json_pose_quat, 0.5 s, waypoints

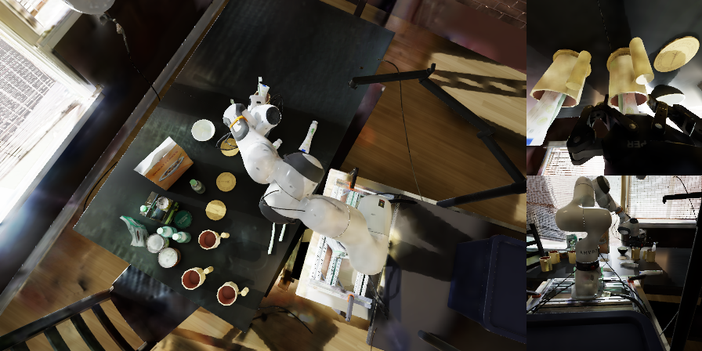R 611 -393 104, 53 -22 -82, 39 92 0, 83. Camera 321 139 1337, 8 -23 -97, -95 -32 0
{"arm": {"position": [0.611, -0.393, 0.104], "rotation": [0.295, 0.193, 0.934, -0.059], "gripper": 0.083}}

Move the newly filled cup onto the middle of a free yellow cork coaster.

{"arm": {"position": [0.610, -0.392, 0.103], "gripper": 0.042}}
